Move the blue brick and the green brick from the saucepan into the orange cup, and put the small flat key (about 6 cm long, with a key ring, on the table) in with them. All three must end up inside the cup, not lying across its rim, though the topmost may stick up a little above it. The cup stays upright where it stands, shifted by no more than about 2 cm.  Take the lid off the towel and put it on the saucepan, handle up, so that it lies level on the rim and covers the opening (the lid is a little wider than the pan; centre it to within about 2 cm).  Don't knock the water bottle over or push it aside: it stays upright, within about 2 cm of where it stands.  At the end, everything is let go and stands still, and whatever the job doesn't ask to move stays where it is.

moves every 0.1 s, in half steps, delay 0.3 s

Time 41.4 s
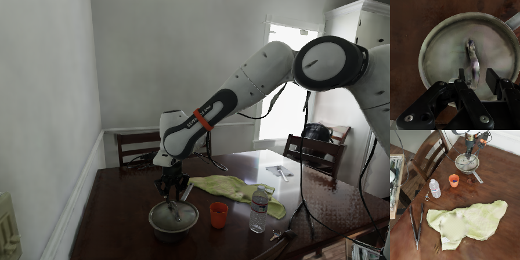C512 R481605414500600502590499544033e572483360

R577464494489524503500
R574468492489524503500
R575468490489526503500
R583464495487530501500
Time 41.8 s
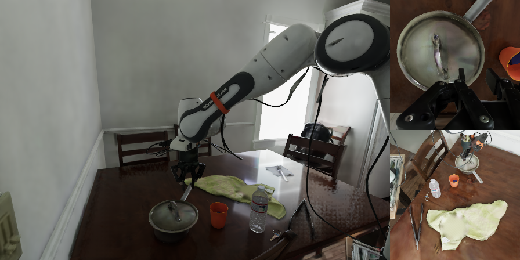C512 R496595419499600499595501532033e582474358

R568468498489526503500
R572466498489526503500
R576468496488528504500
R585468492488530504500
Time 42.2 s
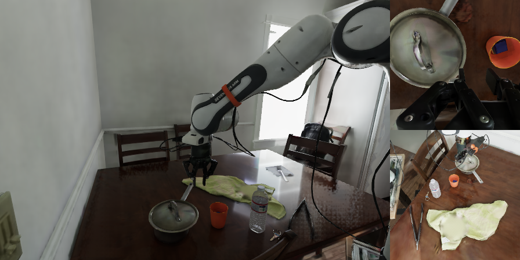C512 R507591419498600495598503521033e589470355

R568472493489526503500
R572472491491526504500
R573474489491528504500
R583474488488530504500
